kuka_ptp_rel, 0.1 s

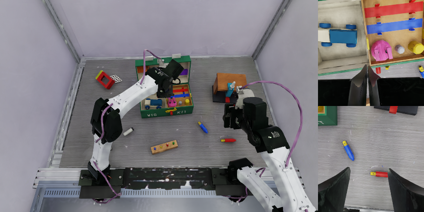R joints 14 40 50 -51 6 5, 208 -273 215, 76 7 -64, 9 -100 0, 59. L joints -44 116 109 -58 -18 -40, 360 3 157, 49 -5 -87, -1 -100 5, 0. Camera -159 17 955, 50 2 -87, 0 -100 -2

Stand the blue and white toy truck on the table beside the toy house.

R: GRIP(58.6)
L: PTP_REL {A1 0.88, A2 -0.29, A3 -0.24, A4 -0.64, A5 2.96, A6 7.83}
